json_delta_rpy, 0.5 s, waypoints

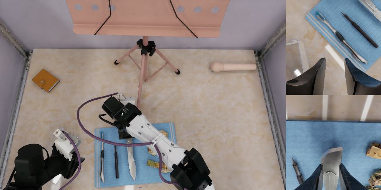R 339 54 38, 14 4 -99, 10 -99 -2, 25. L 245 217 157, 57 -52 -63, -62 -78 9, 28. Camera 148 -6 929, 38 0 -92, 0 -100 -1

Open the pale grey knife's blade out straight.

{"right": {"position": {"x": 0.7, "y": 1.0, "z": -21.1}, "rotation": {"roll": -1.8, "pitch": -0.9, "yaw": -0.1}, "grip": 0.15}, "left": {"position": {"x": 4.5, "y": -2.5, "z": 17.7}, "rotation": {"roll": 1.4, "pitch": -5.0, "yaw": -3.9}, "grip": 0.31}}
